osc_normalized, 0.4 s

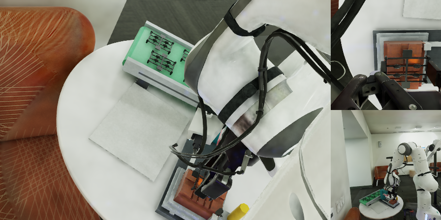R 297 -273 95, 4 2 -100, 77 -64 2, 62. Camera 0 197 702, 52 -50 -69, -30 -86 40

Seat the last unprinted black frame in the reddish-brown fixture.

[-0.035, -0.027, -0.069, 0.000, 0.000, 0.000, 0.51]
